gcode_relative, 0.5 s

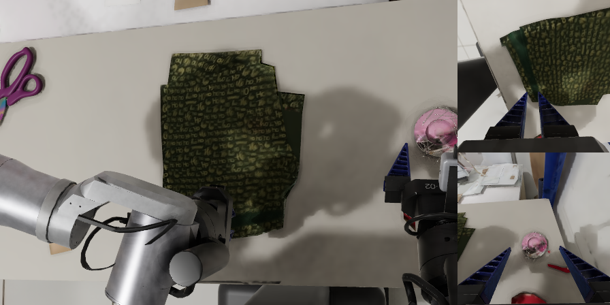R 334 -319 63, 79 -1 -62, -2 -100 -1, 103. L 220 -1 59, 0 2 -100, 100 -8 0, 24. Camera 296 -211 839, 4 26 -96, 1 -97 -26

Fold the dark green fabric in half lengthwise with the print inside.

T2 G91 G1 X35.2 Y-22.0 Z2.2 A0.0 B0.4 C-20.2 S27.1
